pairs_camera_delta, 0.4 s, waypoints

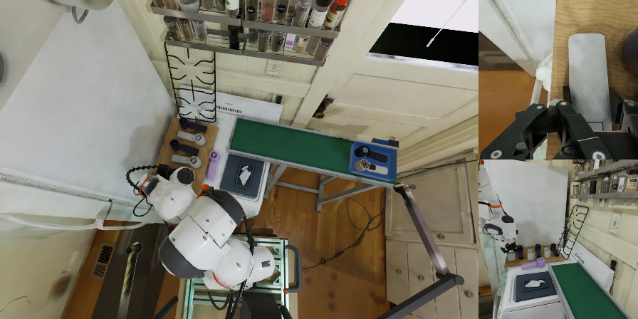R -356 135 1113, -44 21 87, 18 -93 31, 39. Camera 1152, -1 -31 -95

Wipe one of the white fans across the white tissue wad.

position x=+0 y=-6 z=-21 rotation rx=+0.1 ry=+0.1 rz=-0.1 grip=-39
